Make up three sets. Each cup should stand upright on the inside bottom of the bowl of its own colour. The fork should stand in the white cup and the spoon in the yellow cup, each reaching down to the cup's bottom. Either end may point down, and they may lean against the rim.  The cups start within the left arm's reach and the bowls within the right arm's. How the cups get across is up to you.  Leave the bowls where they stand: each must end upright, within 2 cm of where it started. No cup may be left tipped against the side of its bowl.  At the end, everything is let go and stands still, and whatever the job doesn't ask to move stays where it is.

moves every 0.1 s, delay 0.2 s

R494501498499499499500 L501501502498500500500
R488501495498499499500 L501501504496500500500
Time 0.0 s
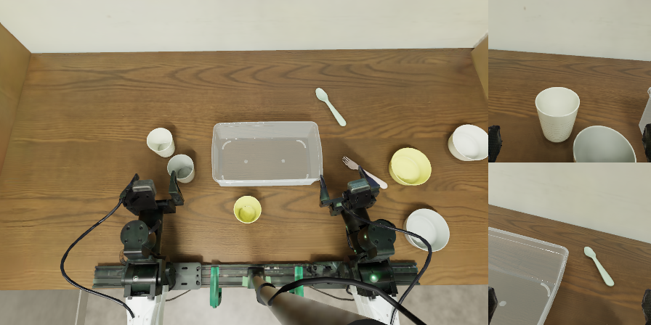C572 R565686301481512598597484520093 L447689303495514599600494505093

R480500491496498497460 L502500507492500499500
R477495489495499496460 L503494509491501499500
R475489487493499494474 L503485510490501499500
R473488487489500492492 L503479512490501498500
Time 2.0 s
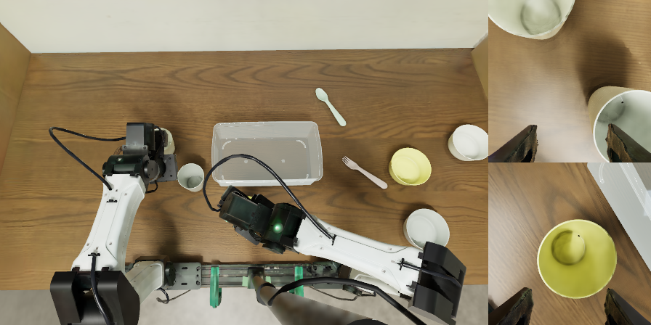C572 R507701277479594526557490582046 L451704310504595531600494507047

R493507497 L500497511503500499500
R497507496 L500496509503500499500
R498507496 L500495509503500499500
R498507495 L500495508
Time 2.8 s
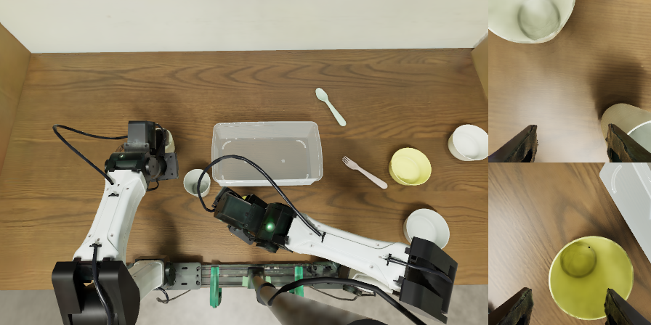C572 R503703277476594525556492583046 L451706312504595531600494506047

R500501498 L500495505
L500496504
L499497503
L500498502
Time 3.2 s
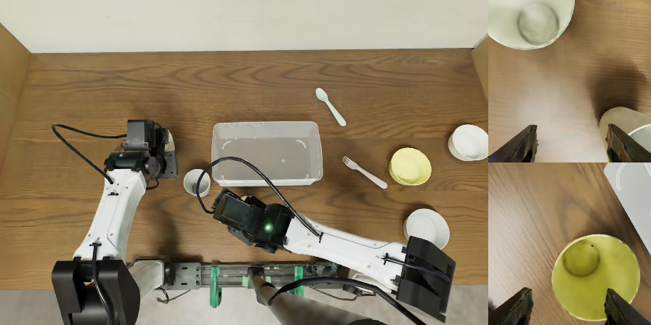C572 R503704276477594524555492583046 L451705313505595532600493506047

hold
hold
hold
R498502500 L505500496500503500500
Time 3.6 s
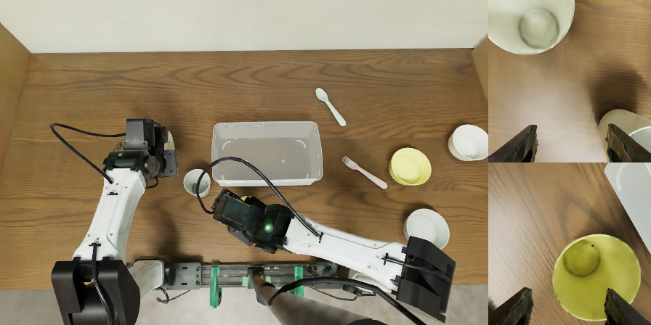C572 R503704276477594524555492583046 L451704313505594533600493506047

R497505500 L510499493500505500500
R495510500 L517498488500511500500
R495515500499499499500 L522497483500516500500
R496519500 L527501477499522500500
R496521500 L530506474499526500500
R498521500 L526522477497523500500
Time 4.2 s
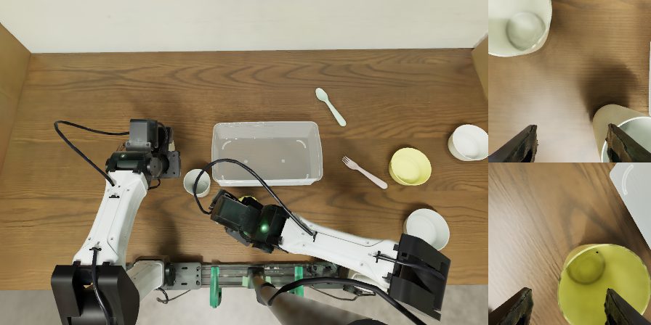C572 R501706277476594524555493583046 L454703313507594534600493499047

R499519500 L520534483497518500500
R499516501 L512538489497511500500
R499513501 L508540490495507500500
R500511501 L506533489495504500500
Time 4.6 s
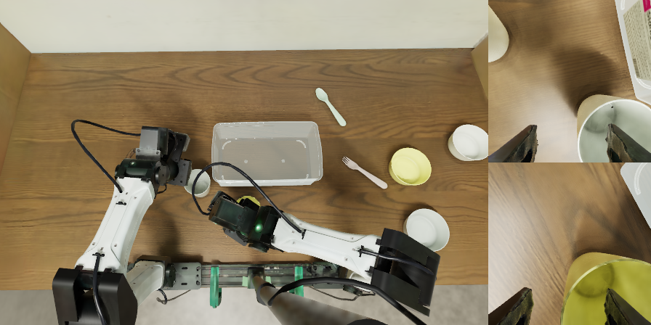C572 R499713277476594524555493583046 L461707311515593534597493476047

R501508501 L505527488495503500500
R501505500 L505518487495503500500
R501503501 L504514487496502500500
R501502501 L504511488496502500500
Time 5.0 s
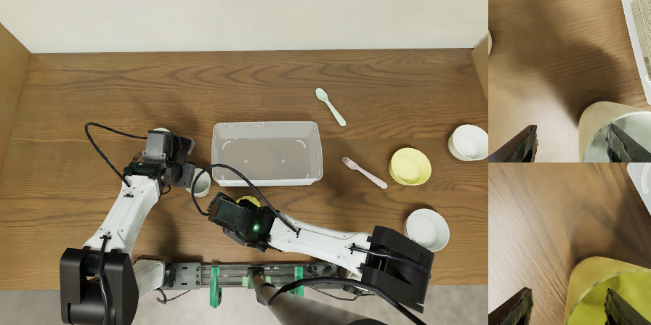C572 R499716277476594523555493583046 L462714311516593533596493473047

R501503501 L504511488496502500500
R501503501 L504510488496502500500
R501502501 L504510488496502500500
L503508490497501500500
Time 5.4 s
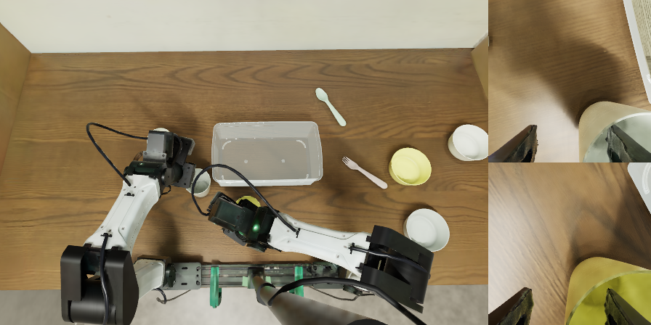C572 R499716277476594523555493583046 L462715311516593532596493473047

L502505493
L501503496
hold
hold
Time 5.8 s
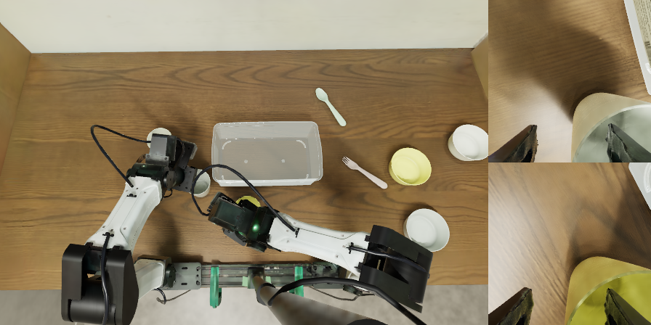C572 R499717277477594523555493583046 L463717308517594529595492471047

hold
hold
R500500500500499500460 L500499501501500500460
R500499500500499500460 L500498501501500500460
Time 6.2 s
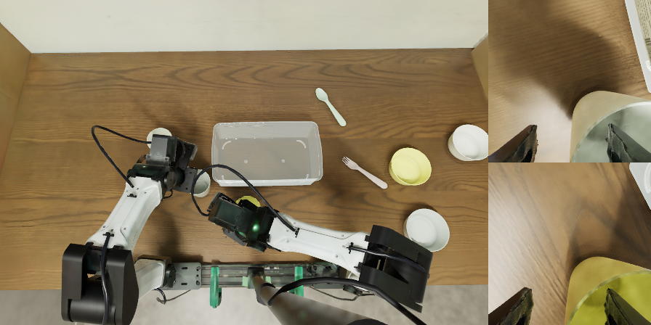C572 R499717277477594523554493584046 L463718308517594529595492471047

R500499499500500500476 L500498501501500500477
R500499500500500500493 L499498501500500500493
R500499500500500500494 L499498501500500500494
R501499500500500500494 L499498501500500500494
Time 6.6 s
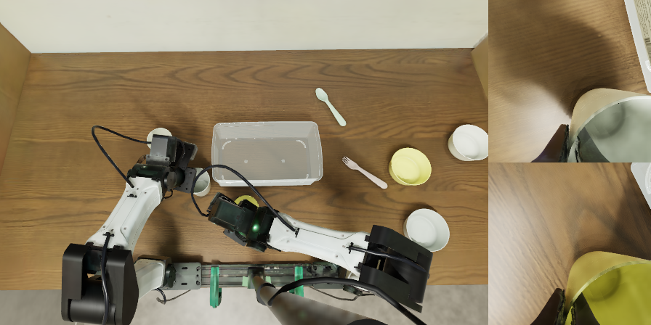C572 R499717277477594523554493584006 L463718308517594529595492471007

R502493501 L499495501
R504487501 L498492501
R506473503501501501494 L496485502
R506460506501502503494 L495478505
R503441511503505506494 L494468508504501500494
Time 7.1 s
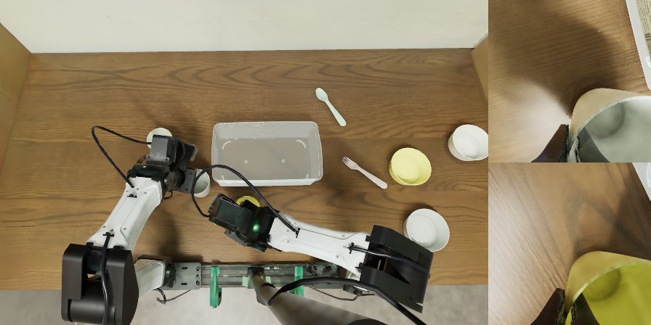C572 R501717276480596522553492584006 L463718306517595526595491471007

R501428514504507508494 L492462512506500500494
R508420516504512508494 L492456511506501500494
R516417519505517508494 L492454511505502499494
R530422524505522508494 L493448510505504499494
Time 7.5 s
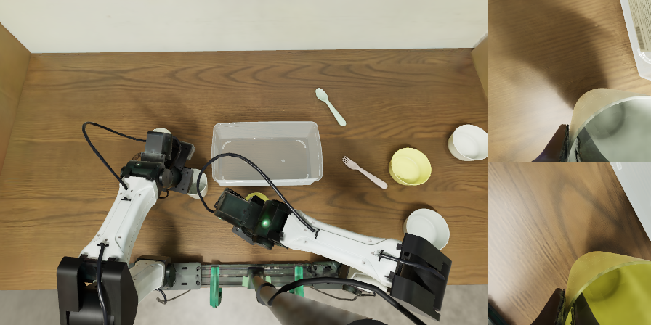C572 R506706276484596521555492583006 L462712305516595525595491471007

R541429528506525507494 L495444510505505499494
R554448531506527506494 L510448504506507499494
R561463533506528505494 L524453498506508499494
R567481532506529504494 L538466488505509499494
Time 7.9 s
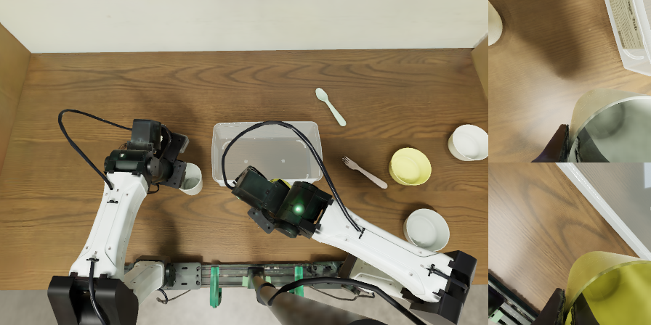C572 R519682282487596524572493569006 L460697306517595524594491468007

R568492530505529502494 L545475485504508499494
R570504525503528500494 L546484483503505500494
R569510525502527500494 L544488483502503501494
R568512524502526500494 L543491483502502501494
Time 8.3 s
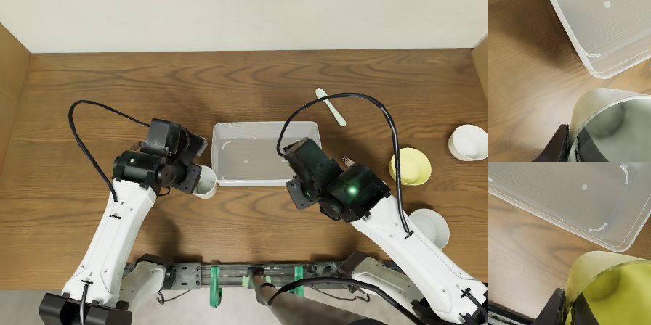C572 R539677292492595531590494543006 L472689301522595524589491456007

R567511523502525500494 L542493484503502501494
R566511522502525500494 L542498485503501500494
R566512522502524500494 L542503487504501500494
R567515522500524500494 L537514489502500501494
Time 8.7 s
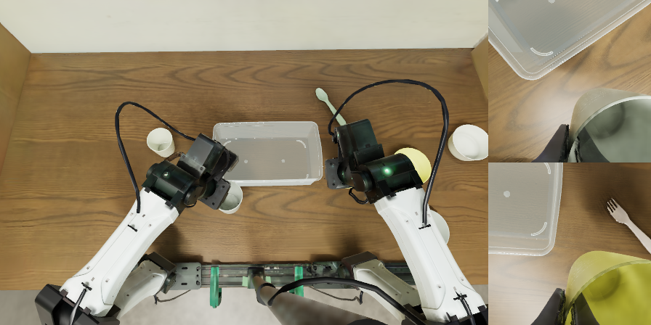C572 R567682302505594532600493505006 L491688291525595520582490444007

R567517522499523500494 L532525489501499503494
R568516523499522500494 L522535491500498504494
R568514525500522500494 L516538493500499504494
R566512528502519499494 L508538497500498504494
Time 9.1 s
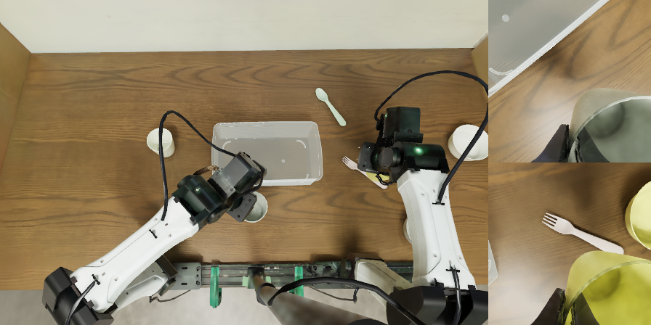C572 R591689310515595529596493474006 L506692286529593521577490438007

R565511530504518499494 L505537498500499504494
R556517525503514499494 L501535500500499504494
R549522522503512499494 L498533501500499504494
R533525517502509499494 L496530501500498504494
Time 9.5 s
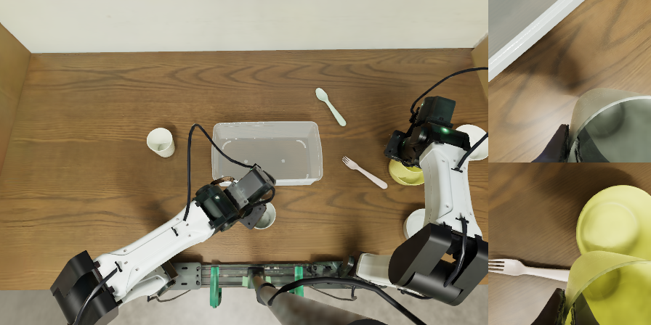C572 R613697317521595523587492452006 L511703283530593520576490436007

R524527514503507499494 L496527501500498504494
R514524509503505499494 L496523502500498504494
R507526501500504499494 L496520502501498503494
R502523496499503500494 L496516502501498503494
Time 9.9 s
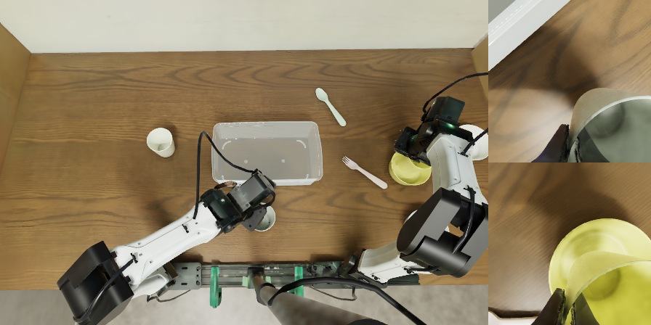C572 R624708323524594524583493445006 L511711283529594519576490436007

R502517497 L495513502501498503494
R502508498 L496510503501498503494
R502503499 L496508502501498503494
R503501499 L496506503501498503494
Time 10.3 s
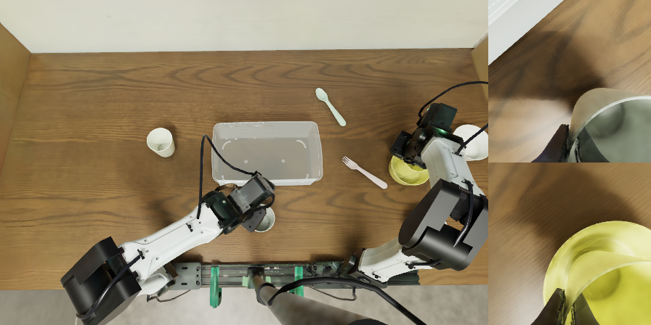C572 R624714323524594523582493444006 L511715283529594520576490436007

R503501499 L496506503501498503494
R503501499 L496506503501498503494
R503501499 L496506503501498503494
R502501499 L496505502500499503494
R502501499 L498502502
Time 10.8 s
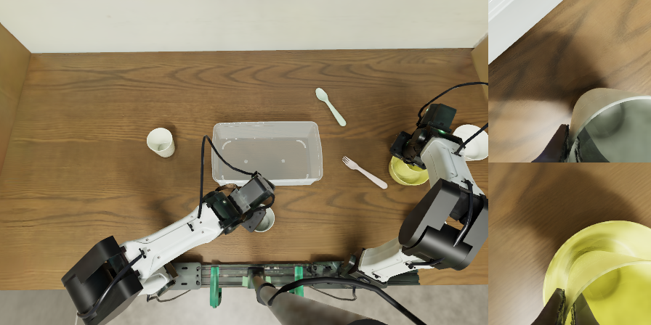C572 R624715323524594523582493443006 L511716283528594520576491436007

R502501499
hold
hold
hold
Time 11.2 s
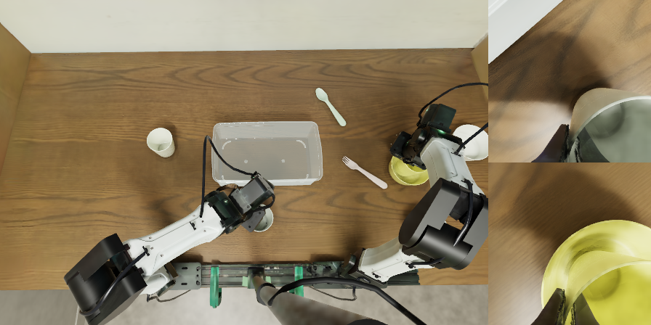C572 R625715323524594523581493442006 L510717283526594520577492437007

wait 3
L501498500
L502498501
L502498501
L502498501
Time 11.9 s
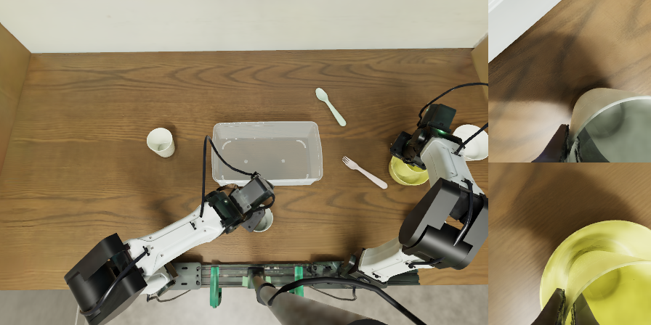C572 R625715322525594523581493442006 L510717283526595520577493437007

L502498501
L502498501
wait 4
R500500500500500500540 L500500500500500500540
R500500500500500500540 L500501500500500500540
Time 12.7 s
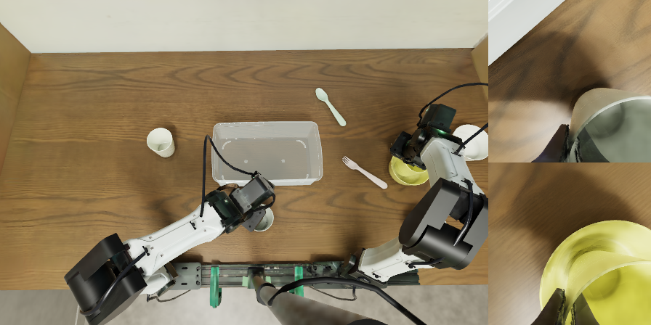C572 R625715322525594523581493442006 L510717284526594520577492437007

R500500500500500500525 L500501500500500500524
hold
R499493499 L499495499
R499487498 L499490498
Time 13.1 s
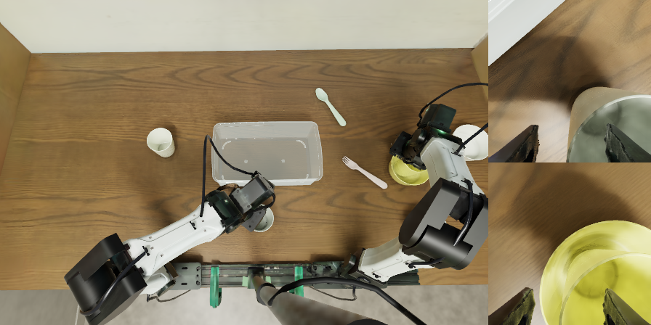C572 R625715322525594523581493442045 L510717284526594520577492437045

R498474498 L499479498
R499459501 L500470499
R492443502505497498500 L498459502503499496500
R483435500508494497500 L494453504503498496500
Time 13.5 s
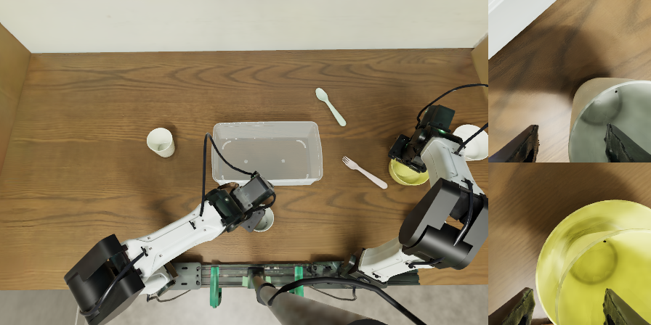C572 R623716320522596518581492442045 L509716283523596518577493437045

R462444493508488498500 L479458514503495496500
R443456488507482500500 L465465526503492496500
R428473481505476502500 L452475533503489497500
R424486475502473504500 L449482534502488497500
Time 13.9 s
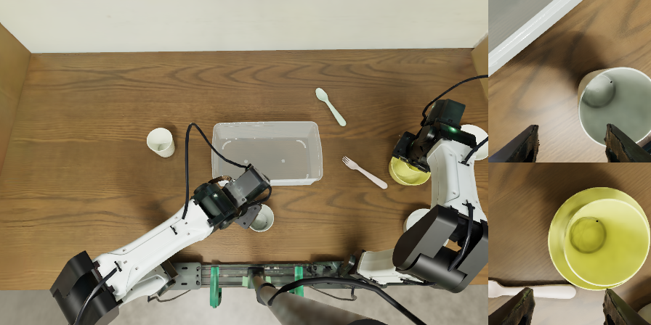C572 R616700315522595521584492446045 L504702285523595520580494441045

R424492474502470505500 L448487534502487497500
R425494474502469506500 L448490534502487498500
R426494473502468506500 L448491534502486498500
R426495473501467506500 L448492535501485498500
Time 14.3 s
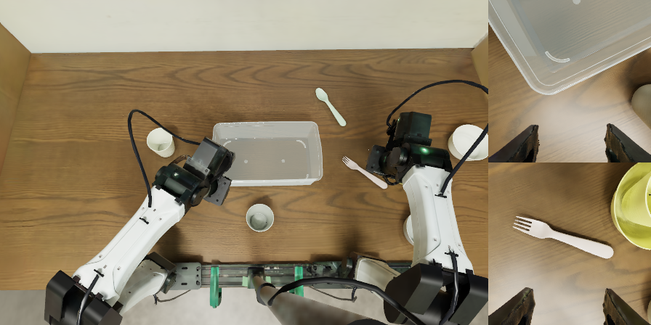C572 R593696307514595527596494471045 L485697298518595526591494458045

R426495472501467506500 L448495535500484498500
R427496471501467506500 L449498534499484498500
R427496470500469507500 L450498534500485498500
R428496468500470507500 L450498534500485498500
